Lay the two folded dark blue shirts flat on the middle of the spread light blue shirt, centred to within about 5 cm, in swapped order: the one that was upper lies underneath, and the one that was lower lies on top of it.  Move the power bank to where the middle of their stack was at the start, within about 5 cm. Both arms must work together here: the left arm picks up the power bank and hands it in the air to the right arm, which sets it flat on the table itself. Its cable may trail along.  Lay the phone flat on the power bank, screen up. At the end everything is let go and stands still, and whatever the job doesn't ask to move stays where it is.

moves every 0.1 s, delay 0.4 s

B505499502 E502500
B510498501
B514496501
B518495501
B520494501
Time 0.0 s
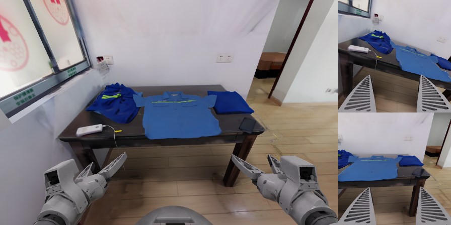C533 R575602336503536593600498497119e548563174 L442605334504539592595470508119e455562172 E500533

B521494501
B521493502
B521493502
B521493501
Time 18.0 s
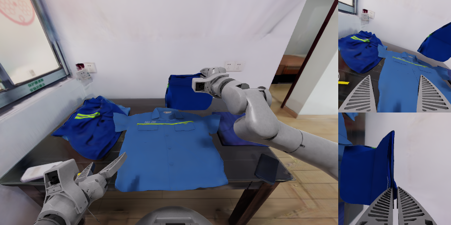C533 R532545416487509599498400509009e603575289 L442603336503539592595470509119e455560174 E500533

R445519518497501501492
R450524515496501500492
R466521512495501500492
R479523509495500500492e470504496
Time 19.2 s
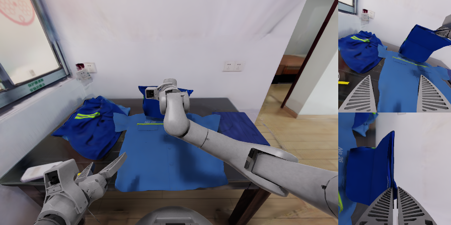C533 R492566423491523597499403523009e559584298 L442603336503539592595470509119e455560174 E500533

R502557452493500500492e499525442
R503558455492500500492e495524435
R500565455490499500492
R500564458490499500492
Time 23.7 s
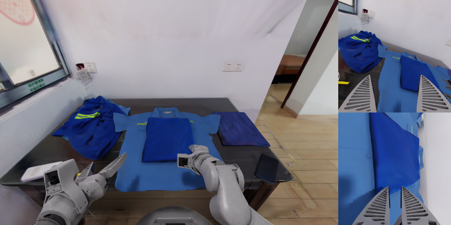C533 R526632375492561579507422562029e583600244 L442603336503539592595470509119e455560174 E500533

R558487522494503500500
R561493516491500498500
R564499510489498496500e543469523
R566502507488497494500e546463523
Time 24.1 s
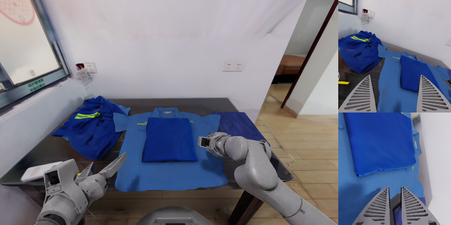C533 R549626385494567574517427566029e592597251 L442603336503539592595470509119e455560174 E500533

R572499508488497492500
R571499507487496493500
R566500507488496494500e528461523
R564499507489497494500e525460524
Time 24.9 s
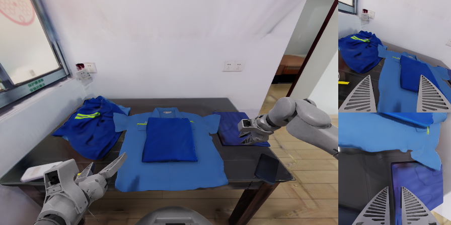C533 R597631391498589546508454589029e616575269 L442603336503539592595470509119e455560174 E500533

R499497502e505492501
R503494504
R500496504
R500497503
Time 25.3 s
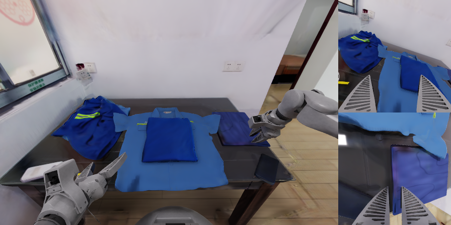C533 R609630392501592540505460591029e619569274 L442603336503539592595470509119e455560174 E500533

R500497502
R500498502
hold
hold
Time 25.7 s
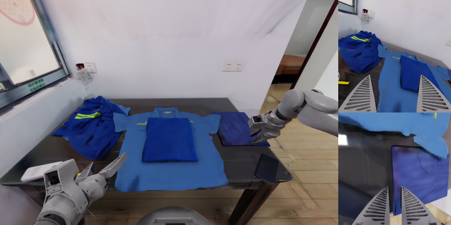C533 R609630392501592540505460591029e620567274 L442603336503539592595470509119e455560174 E500533

hold
hold
R501507502499500500500
R501512505498500500500
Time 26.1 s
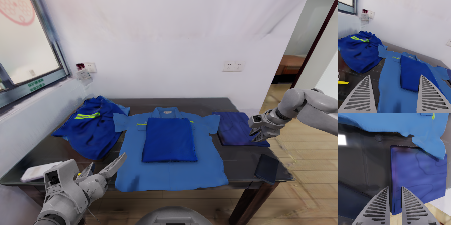C533 R609629393501591541504459591029e620567274 L442603336503539592595470509119e455560174 E500533

R501522512497500500500
R501530517496500501500e489500524
R500529518496500501500e490497524
R504518520
R500512515
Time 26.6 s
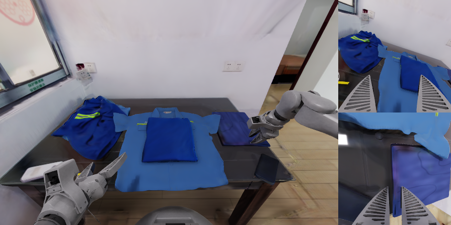C533 R610633394502592539504461592029e618568276 L442603336503539592595470509119e455560174 E500533

R498512507499500501500
R499508504
R499504503e503493503
R499502501500500500471e506493500
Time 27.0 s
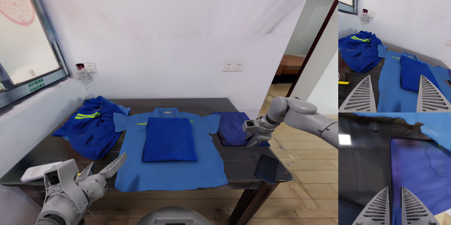C533 R611645399501594534505466594029e614569284 L442603336503539592595470509119e455560174 E500533

R502497502501501500471
R500498501501500500487
R499500500500500500490
R498501499500500500490
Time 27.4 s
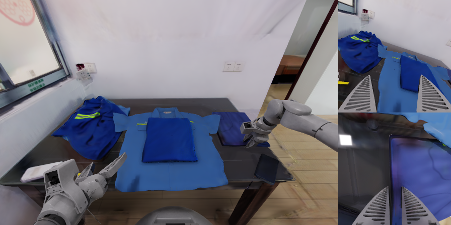C533 R610649401501594533505467594021e613569286 L442603336503539592595470509119e455560174 E500533

R498501499500500500490
hold
hold
hold
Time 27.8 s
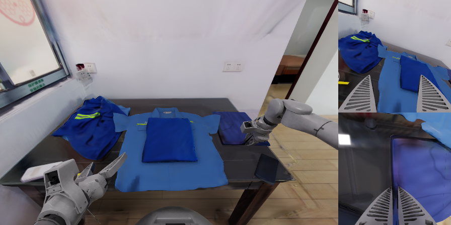C533 R611648401501594534505466594010e614568286 L442602336503539592595470509119e455560174 E500533

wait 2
R502493500
R503486500502500500490
R506470500504500500490
R509460500506501500490
R511452499507501499490
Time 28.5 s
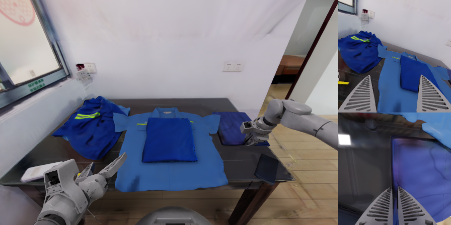C533 R610648401501594534505466594010e614567285 L442602336503539592595470509119e455560174 E500533

R511450498508500499490e524473480
R509447498511500499492e526470472
R510443498514500498492
R506446495516499498492
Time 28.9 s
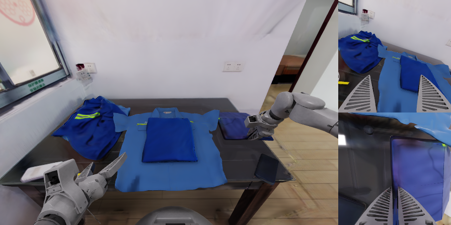C533 R612634402501591541506459591009e619563281 L442602336503539592595470509119e455560174 E500533

R503448493518499498492
R504453489518499497492
R499455487520499499492e490549452
R501445485524499499492e484562449
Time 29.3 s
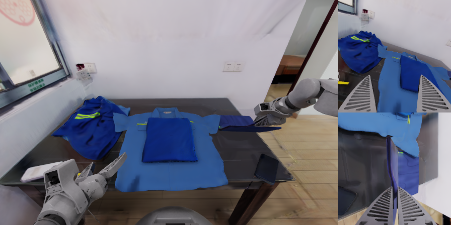C533 R614608404500581559506441581009e628552270 L442603336503539592595470509119e455560174 E500533

R506440483526500500492e482559449
R506449484523500501492e483544458
R497452492520499501492
R496448498520499500492
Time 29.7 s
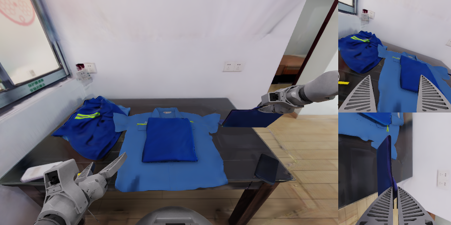C533 R612584406500563578502422563008e630551258 L442603336503539592595470509119e455560174 E500533

R498447499520498500492
R499461499514499500492
R500474499509500499492
R499486500505500499492
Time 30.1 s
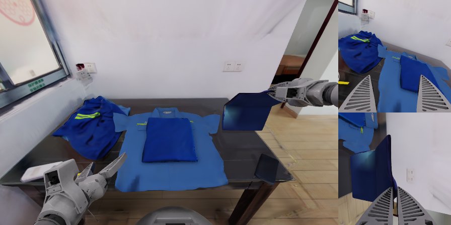C533 R614560402500534594502406534008e624567244 L442603336503539592595470509119e455560174 E500533

R501493500
R500497500
R500497500
R500497500
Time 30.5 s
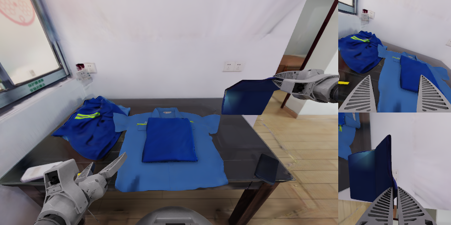C533 R613546402499517599501401517008e622572241 L442603336503539592595470509119e455560174 E500533

R500497500
R500497500
hold
hold
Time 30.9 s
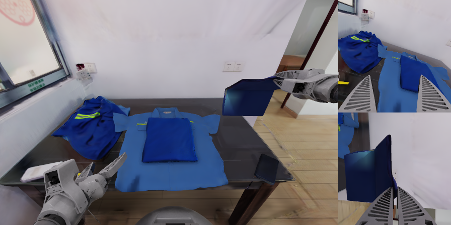C533 R613546402499516599501401516008e621572241 L442603336503539592595470509119e455560174 E500533

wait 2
R490498502501499500492
R481496503
R461494505502497501492 Le480496496
R447491507504496500492 Le474495496
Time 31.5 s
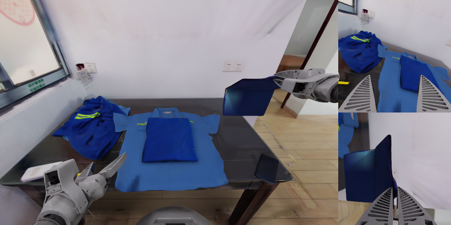C533 R613545402499516599501401516008e621572241 L442603336503539592595470509119e455560174 E500533

R437487508505496500492 L501501499
R436484509506496500492
R435481509506496500492 Le476494498
R435480510506496500492 Le471493497
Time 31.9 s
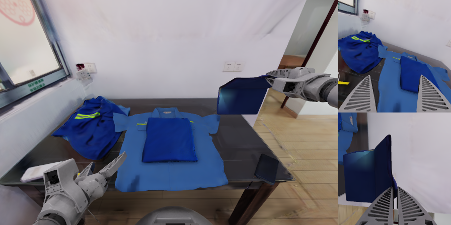C533 R601544403496514599501401514008e622572243 L442602336503539592595470510119e452560174 E500533

R439479512506498500492 L502500499
R443477514506499499492
R445476519505501499492
R443479523503502500492e459520570 Le480496500
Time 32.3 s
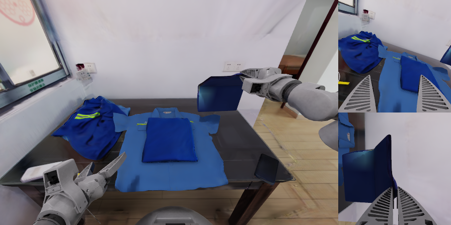C533 R573543406489509599501400509008e623569253 L441602336503539592595470509119e447559173 E500533

R439483525502502502492e447522569 Le479496500
R439486525502501503492
R442493524500502502492
R443501523
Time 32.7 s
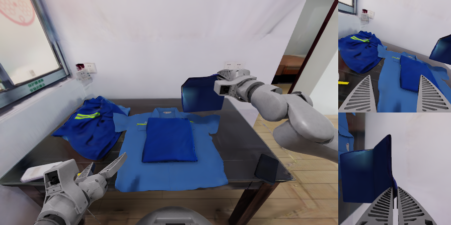C533 R550545410487508599498400508008e618569273 L442602336503539592595470509119e444558173 E500533

R441500522499501502492e432512530 L490501503500498503500
R442504522498502501492e428512522 L481502505500496507500
R440515519496501501492 L463503510500493515500e486515510
R442516518496500500492 L450503514500490521500e483523516
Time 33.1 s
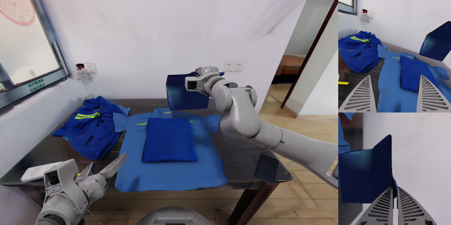C533 R526545419490508599499400508008e596576294 L442602336503539592595470509119e440558173 E500533

R458516515497501500492 L443502518500489524500
R469519512497501500492e459504496 L440503519500488524500
R482526503495501500492e472510489 L439503520500488525500
R487534494494500500492 L438503520500488525500
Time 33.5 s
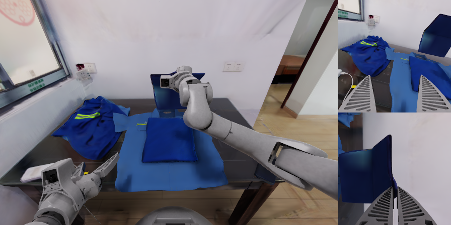C533 R504548428492511599500401511008e572579303 L430604338490540591597485517119e437561175 E500533

R495536475493500500492 L439503521499488522500
R500532460493500500492 L439504522499487519500
R502533449493500500492 L439505525498483509500
R504535445494500500492e501531458 L439507528497480500500
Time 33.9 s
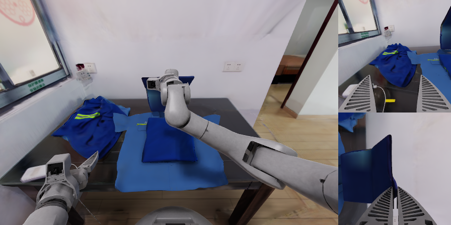C533 R494555431493515599500401515008e558580303 L405606344461532586592520534119e432574186 E500533

R504543446493500500492e496536445 L440506531497478492500
R499557445491499500492 L441507532497477487500
R499560449491499500492 L443506534498476485500
R501559453492499500492e499524439 L444505536498476484500e513508622
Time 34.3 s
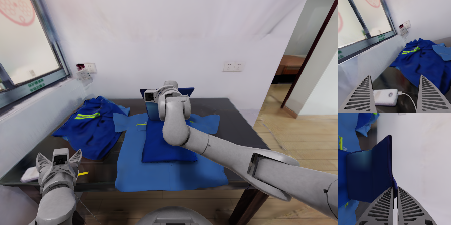C533 R494564416494522597499402522008e560586296 L380611352438526574577539551119e430588205 E500533

R503561457491500500492e494521434 L448505536498476484500
R499566456490499500492 L450503534498476485500
R500566461489500500492 L465502523500478484500
R502565465490500499492e496506450 L478501511502478484500
